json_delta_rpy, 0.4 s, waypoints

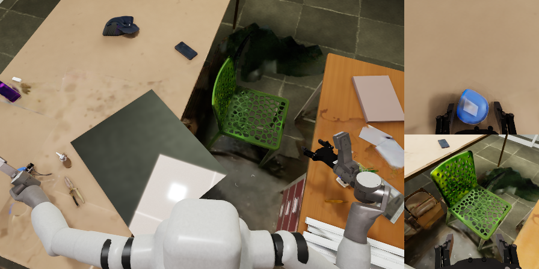R 368 -451 267, 77 29 -56, 36 -93 1, 70. L 362 863 20, 41 58 -70, 82 -57 0, 66. Camera 20 -2 1192, 40 -1 -91, -3 -100 0

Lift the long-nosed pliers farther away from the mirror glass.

{"left": {"position": {"x": -16.8, "y": -38.3, "z": 54.8}, "rotation": {"roll": -2.4, "pitch": 1.7, "yaw": -3.1}}}
